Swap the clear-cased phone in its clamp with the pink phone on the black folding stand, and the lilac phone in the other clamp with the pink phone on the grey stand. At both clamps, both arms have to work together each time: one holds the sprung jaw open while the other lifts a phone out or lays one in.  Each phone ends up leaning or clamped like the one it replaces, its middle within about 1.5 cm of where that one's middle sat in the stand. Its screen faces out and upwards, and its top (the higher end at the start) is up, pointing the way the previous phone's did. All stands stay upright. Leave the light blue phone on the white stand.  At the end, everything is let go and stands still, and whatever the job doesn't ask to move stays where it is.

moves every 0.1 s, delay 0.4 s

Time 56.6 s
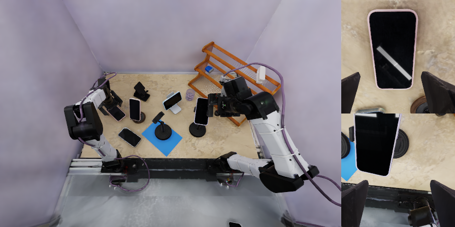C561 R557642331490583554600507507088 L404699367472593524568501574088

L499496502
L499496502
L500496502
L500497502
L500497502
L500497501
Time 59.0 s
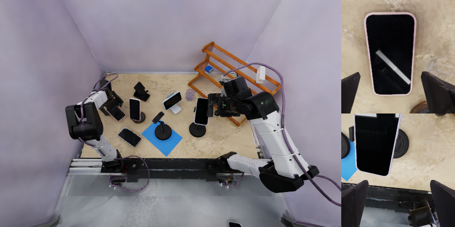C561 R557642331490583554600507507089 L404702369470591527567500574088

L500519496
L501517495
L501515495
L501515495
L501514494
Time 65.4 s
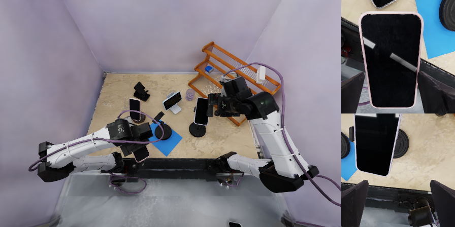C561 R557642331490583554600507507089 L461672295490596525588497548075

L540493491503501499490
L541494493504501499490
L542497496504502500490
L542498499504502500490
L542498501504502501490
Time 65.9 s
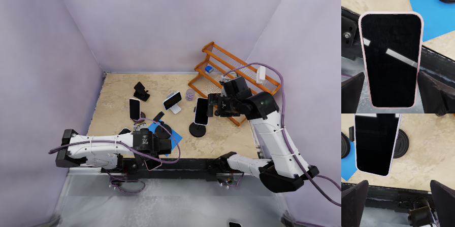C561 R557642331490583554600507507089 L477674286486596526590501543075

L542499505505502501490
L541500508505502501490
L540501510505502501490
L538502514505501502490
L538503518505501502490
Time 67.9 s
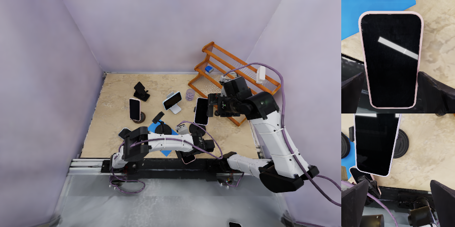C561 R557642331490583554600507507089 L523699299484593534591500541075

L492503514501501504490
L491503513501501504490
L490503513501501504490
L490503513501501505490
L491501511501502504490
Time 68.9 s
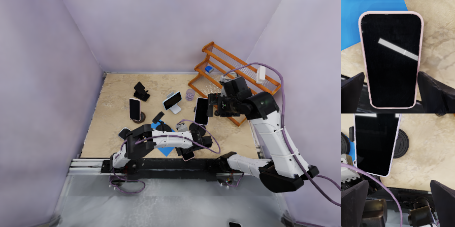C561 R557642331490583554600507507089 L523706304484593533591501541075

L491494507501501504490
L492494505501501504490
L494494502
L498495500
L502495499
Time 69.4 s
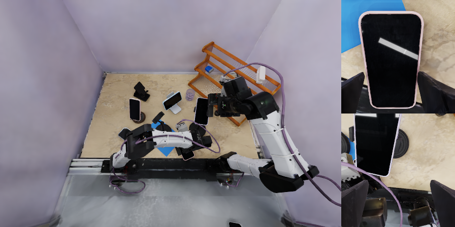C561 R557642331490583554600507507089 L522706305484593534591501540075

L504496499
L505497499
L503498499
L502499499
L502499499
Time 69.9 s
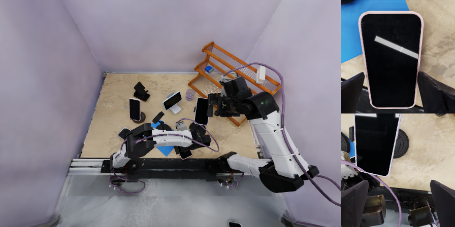C561 R557642331490583554600507507089 L520705306480592535592505540075

L502499499
L502499499
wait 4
L501502500
L501504500499499500490
L501508500
L501511499
L501512498
L500513498
L498513498
L497513498
L496513497498500503515
L495513497498500503515
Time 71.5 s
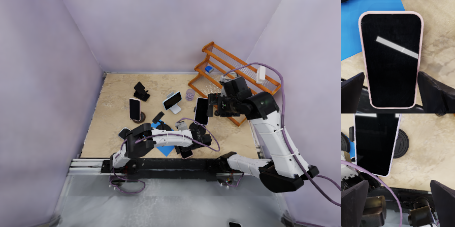C561 R557642331490583554600507507089 L521705306482592535592503540075

L495513497498500503514
L495512497498499503500
L495512497498499503500
L495510497498500502500
L497506497
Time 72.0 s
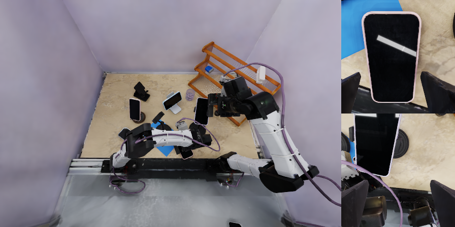C561 R557642331490583554600507507089 L522705306483592536592502540088

L499501497
L502498498
L502494498
L502490497
L502482491500500500500
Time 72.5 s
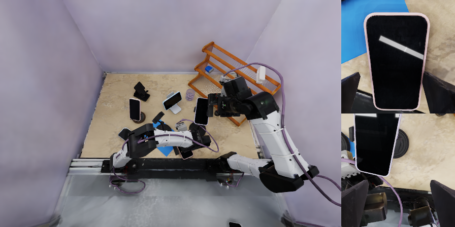C561 R557642331490583554600507507089 L520709306480592535592505540088

L501473486
L499464477499498502500
L497459468
L494452464499498503500
L491449463500498503500
L487447468500499499500
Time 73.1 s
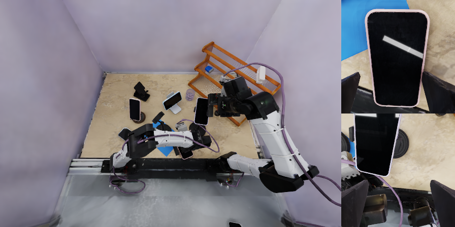C561 R557642331490583554600507507089 L521707304479592534591506540088

L483448471500500496500
L469455478500501496500
L458462483500502496500
L451472487
L451478490500502498500
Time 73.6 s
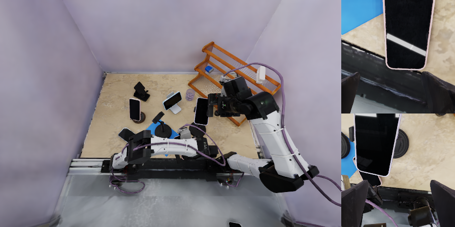C561 R557642331490583554600507507089 L521695292478592534592507539088

L454481491499501497500
L455484492499501497500
L456485495500500496500
L457486497500499496500
L456488499500498496500
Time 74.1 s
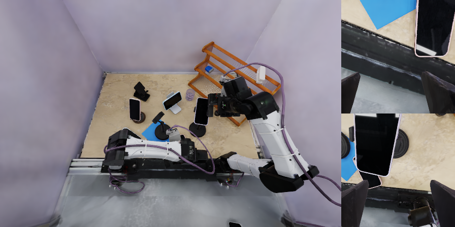C561 R557642331490583554600507507089 L506685286482592534593505536088

L469491500500498497500
L467493503501497498500
L464495507501496499500
L453496510501494500500
L465494509501495499500
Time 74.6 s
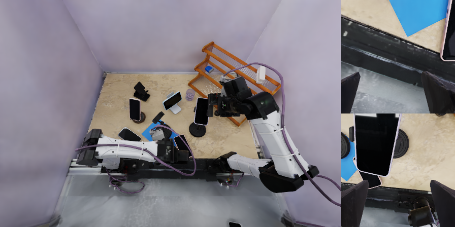C561 R557642331490583554600507507089 L487680285485593534593502536088

L464494514502493498500
L463498518502492500500
L458501521502491501500
L458500527503489499500
L459500530503490499500
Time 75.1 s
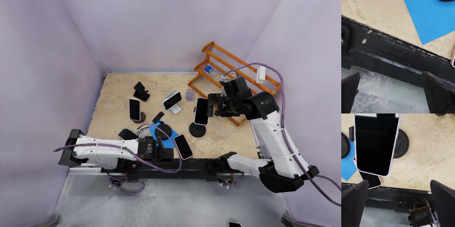C561 R557642331490583554600507507089 L476679286488593533592498539088

L462502530503491500500
L465504533504492501500
L469505535505493501500
L470506538505493501500
L470507539505492502500
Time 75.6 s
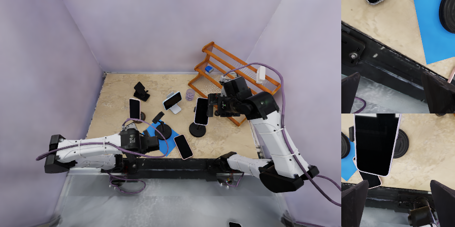C561 R557642331490583554600507507089 L463680294485594531584495555088

L470507539504493503500
L469508539503493504500
L478506531503497504500
L477510528501497505500
L477512524500497506500
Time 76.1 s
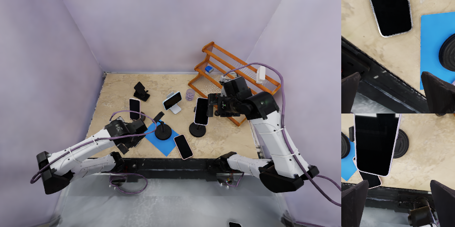C561 R557642331490583554600507507089 L450683306480594529571493570088

L474513524500494506500
L478510521500495505500
L485511517501499504500
L489512514502500504500
L491513510502501504500
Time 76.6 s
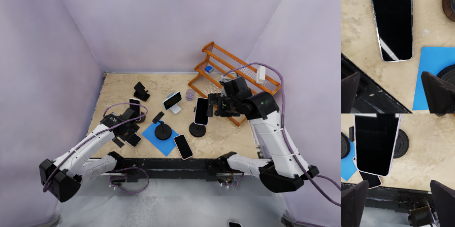C561 R557642331490583554600507507089 L439688316472593523560498580088

L492510510502500503500
L492508511503500503500
L492506510503500503500
L493507508503500503500
L494506507503500503500
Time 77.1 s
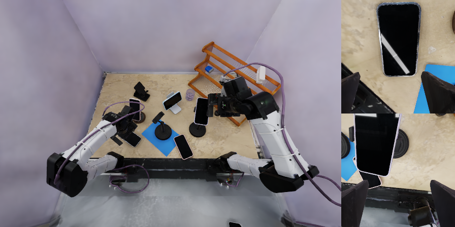C561 R557642331490583554600507507089 L436693318470593519558502581088

L495507507503500503500
L495505506502500503500
L495502507503500503500
L495500506503500503500
L494499506503500503500
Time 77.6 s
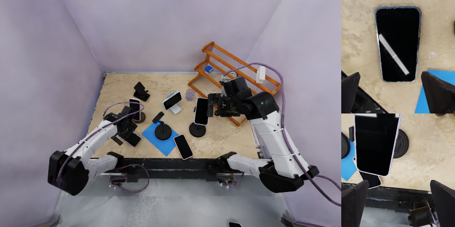C561 R557642331490583554600507507089 L435696319469593519558502582088

L494499505503500503500
L494499505503500503500
L495499504502500503500
L496498503
L498498502
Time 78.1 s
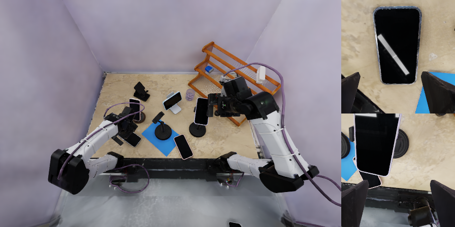C561 R557642331490583554600507507089 L435697320469593519558502582088

L499499501
hold
hold
hold
L502505501
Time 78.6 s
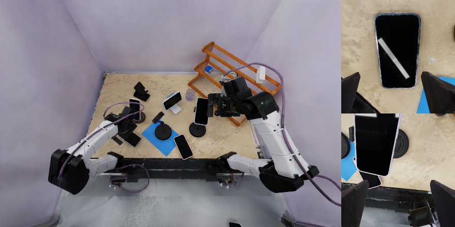C561 R557642331490583554600507507089 L434697321466592521558503582088

L503510502
L505518503501498500500
L505523503
L506523503
L506517505502498500500
L506513505503498499500
L505512504502498499500
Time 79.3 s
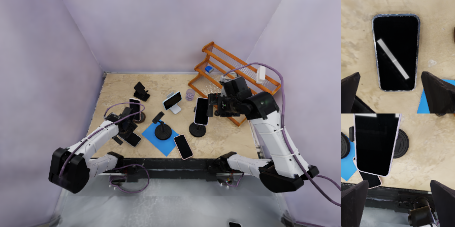C561 R557642331490583554600507507089 L433701321466592520557504582088

L504512502
L504512501
L504510500
L503510500
L503510500
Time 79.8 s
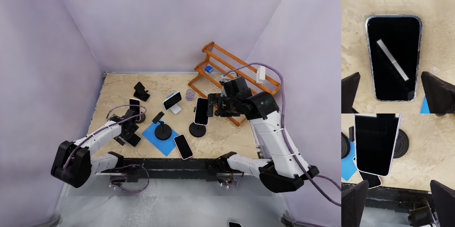C561 R557642331490583554600507507089 L434706322465592521556503583088

L503508499
L503506499
L503503499
L503503498
L502503498
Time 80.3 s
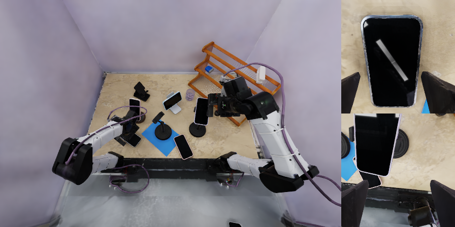C561 R557642331490583554600507507089 L434709322465592521556503583088

L502503498
L502503498
L501502498
hold
hold
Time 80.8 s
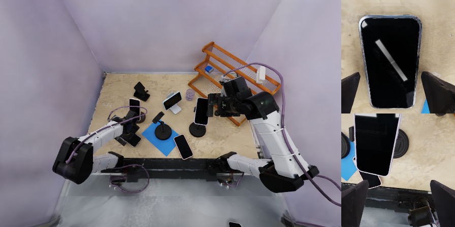C561 R557642331490583554600507507089 L435709322466591521556502583088

hold
hold
R498504494 L500501500
R496508488500498500500 L500502500
R492517478 L500502500500500500460
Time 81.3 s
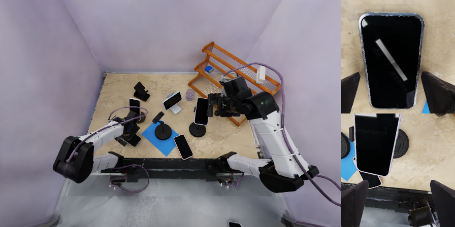C561 R557642331490583554600507507089 L435710322465592520555502583088

R489522470502498499500 L500501500500500500460
R490519474504500500500 L500501500500500500460
R488520477505502501500 L500501500500500500460
R486522482506504502500 L500501500500500500460
R484524484506503501500 L500501500500500501460
R480525484505501502500 L500498501
R479525486506501503500 L500496502
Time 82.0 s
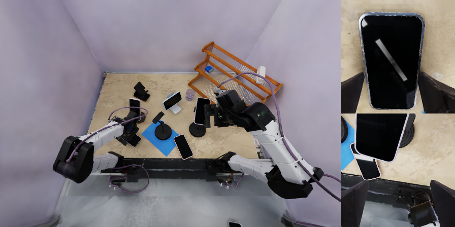C561 R553650320487584552599506515089 L435710322465592521555502583075

R477526486505500503500 L500494502501500500490
R475528487505498503500 L500486503
R473527489505498504500 L500479503
R471529490505497504500 L500471505502500500490
R470530490504496503500 L498460508504500500490
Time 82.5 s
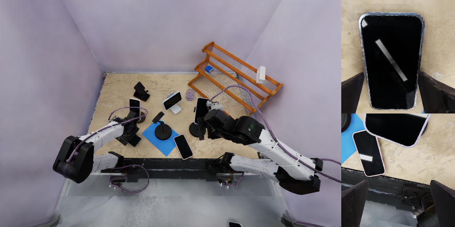C561 R545661310484583553597505522089 L435710322465591521555502583075

R469532491504495502500 L496453509504499501490
R471533492504495501500 L493451506504499502490
R474535493504496499500 L490449507503500503490
R478534494503496499500 L487448507503499504490
R480533496503496499500 L485445509503499504490
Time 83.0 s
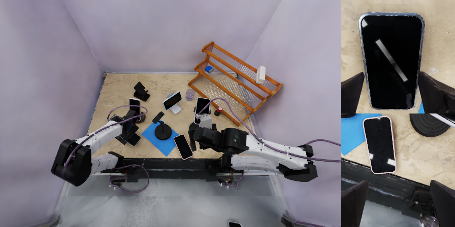C561 R537671304477582552595507531089 L435705323466591522555501583075

R485530498503497499500 L486444513503500505490
R488529500504498499500 L488445516504501505490
R491527501504499499500 L489447518504501506490
R493521502504500500500 L491450521504501507490
R495515503504501501500 L492452524504501507490
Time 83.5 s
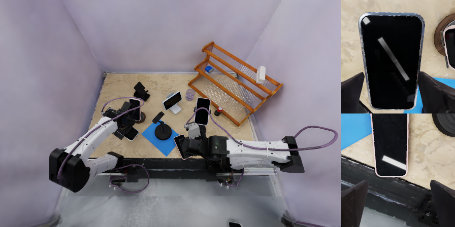C561 R529686299477584550592502539089 L434689327464590526554497584075

R496510504503501502500 L492452527505501507490
R498506504503501501500 L493453529506501507490
R500505503503501500500 L494454531507501507490
R502503503503501499500 L494455532507502507490
R503503503503501499500 L495457534508502508490
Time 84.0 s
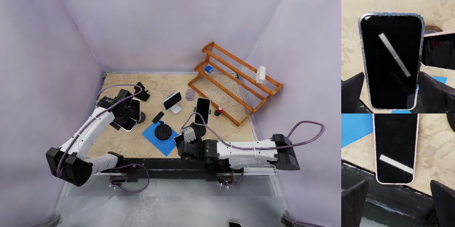C561 R526695299477584549591501542089 L434671337461587531554494584075

R504503503503501498500 L496457536508502508490
R504503503503501498500 L496458537509501509490
R504503502503501498500 L498460539509501509490
R503502501 L499461540510501509490
R502501501 L499462541511501509490
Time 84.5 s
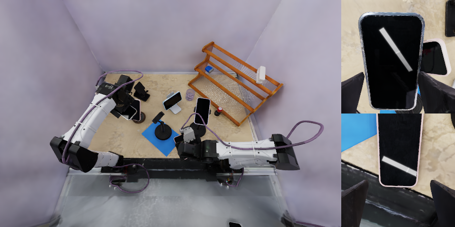C561 R525695299476583550591502541089 L435659350457582538556491583075

L498467530509502508490
L499469531510501509490
L500469535511501509490
L502466543513500510490
L501470536512500509490
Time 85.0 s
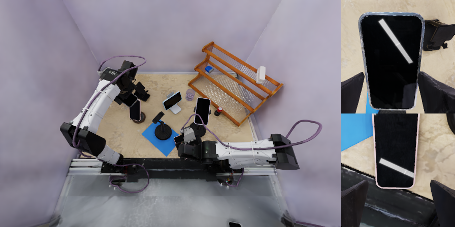C561 R526696299477582552591499541089 L436651364452576543556489582075

L501473538513499510490
L502475540514498511490
L503474547516497512490
L505485549515495515490
L504496544513493517490
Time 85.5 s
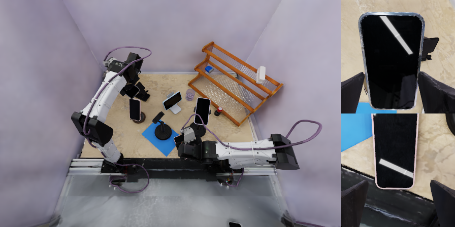C561 R526696300477582552591499541089 L438647376446569548558489581075

L502499536512493517490
L503504529511492516490
L503505524511491514490
L503507522512491513490
L501499516511492510490
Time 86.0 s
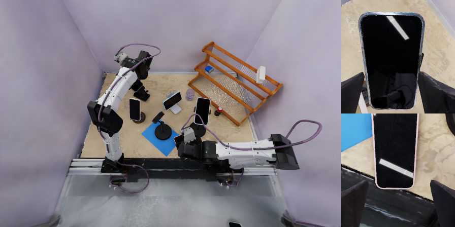C561 R526696300477582552591499541089 L442653392434556550558494582075

L498503511507493511490
L497501510506493510490
L496501509505494510490
L496500506504495510490
L495496506504496508490
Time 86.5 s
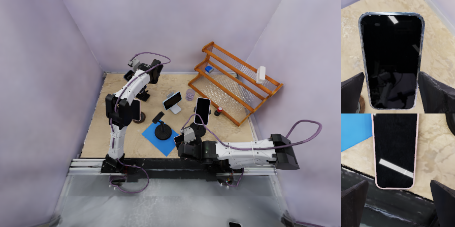C561 R526696300477582552591499541089 L446666399425547547553500585075

L494489509505497507490
L493484511506498506490
L492483510506498506490
L491484509505499506490
L492483509505499505490
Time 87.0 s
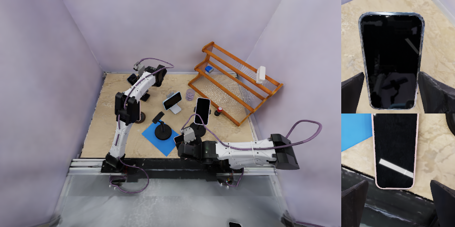C561 R526696300477582552591499541089 L447675402420543543549504587075

L491483509505499505490
L492483510504499505490
L491484512504499505490
L490482510505499505490
L489480506504499505490
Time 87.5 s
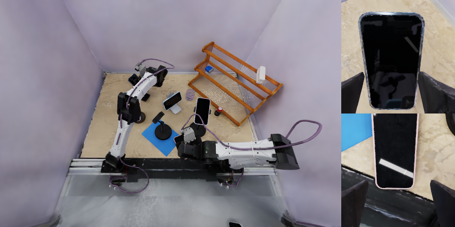C561 R526696300477582552591499541089 L447677404420542543549504587075

L488478504504499505490
L487478503504498505490
L487478503503498505490
L487478503503498505490
L488479503503499505490
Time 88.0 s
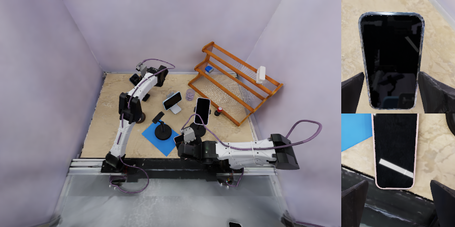C561 R526696300477582552591499541089 L448679406420541544549503587075

L491484501502499505490
L495491499
L499494498
L502496499
L502496499
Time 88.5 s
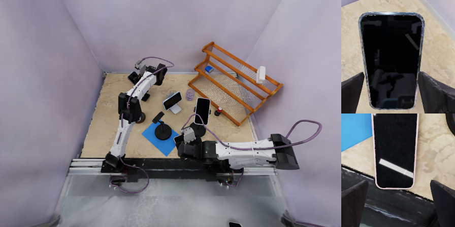C561 R526696300477582552591499541089 L446675408419538544548502588075

L502497499
L502497499
L502497499
L502497499
L502497499
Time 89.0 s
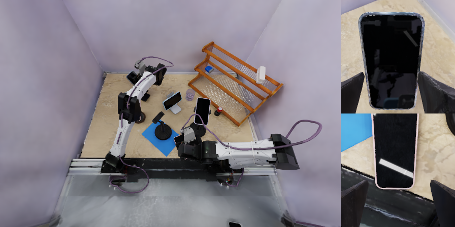C561 R526696300477582552591499541089 L445674408417536543548504588075

L501497499
L501497499
L501498500
L500499500
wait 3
R498505500 L500504500
R497510500 L499506500
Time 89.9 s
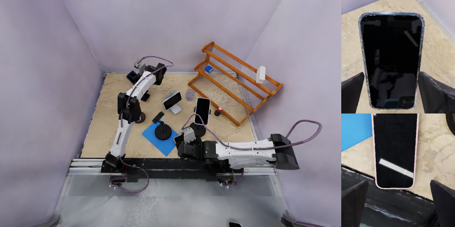C561 R526696300478582552591499541089 L445673407417536544548503588075

R494519501500501501500 L498512501
R491522501 L498515503
R488520501500502503500 L499516505
R486516501501502505500 L499515506
R486512502501502505500 L500513506503501498490
R489510502501501505500 L500510505503500498490
R490507502501501505500 L500508504
R492506501501501504500 L502506505503500498490
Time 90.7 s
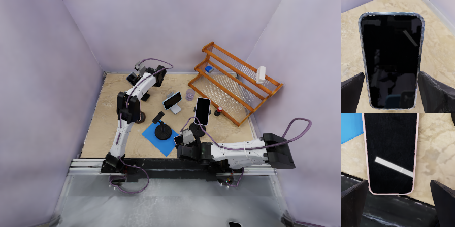C561 R526704299481583552591496541089 L444678406417536543548505588075

R493506501501501503500 L503508503
R493504501501501503500 L503508502
R493502501501501503500 L503507502
R494500501501501503500 L503506502
R494499501501501503500 L503507502
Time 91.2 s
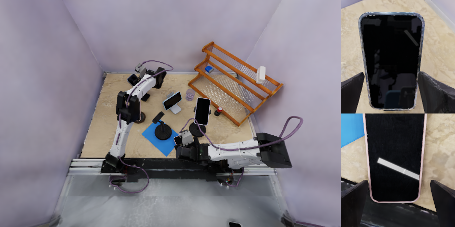C561 R525707299480583552592497540089 L444680407418536544548504587075

R495500501 L503507502
R495500501 L502506502
R496500501 L502506502
R497500501 L502506502
R498499501 L501506502
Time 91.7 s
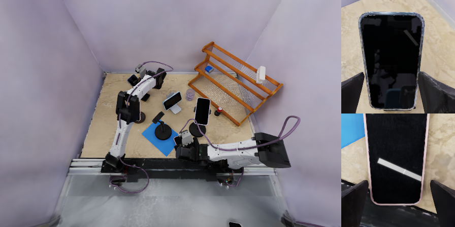C561 R525708300479583552592498540089 L444681406417536544548505587075

L501506502
L501505502
L501503501
L501503501
L501503500
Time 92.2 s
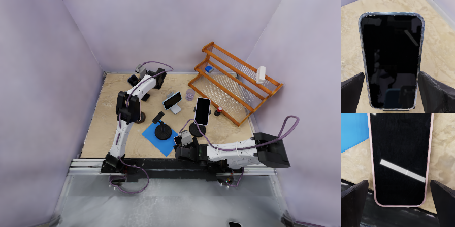C561 R524708299478582552592500540089 L444682406418536544548503588075

L501503500
L501503500
L500503500
L500502500
L500502500
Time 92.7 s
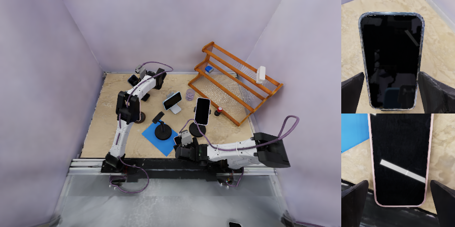C561 R524708300478582553592500539089 L444682407418536544548502588075

L500503500
L500502500
L500502500
hold
L499501501
L497499502
L496498503
L497497503
L498497502
L497497502
L497497502
L497497502
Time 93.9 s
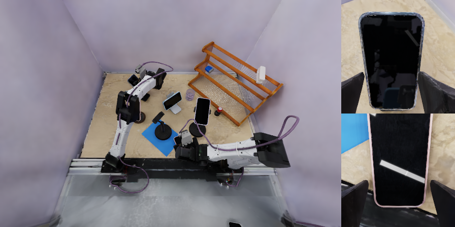C561 R524708300478582553592499539089 L445682407418535544548502588075

L497497501
L497497501
L497497501
L497497501
L498497501
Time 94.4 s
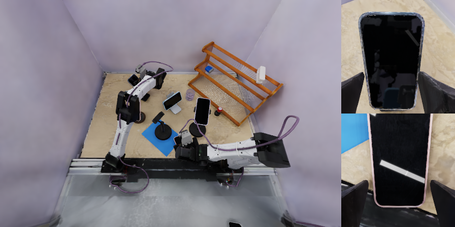C561 R524708300478582553592499539089 L445682407418535545549502587075

L498498500
L498498500
L499498500
L500498500
L500498500
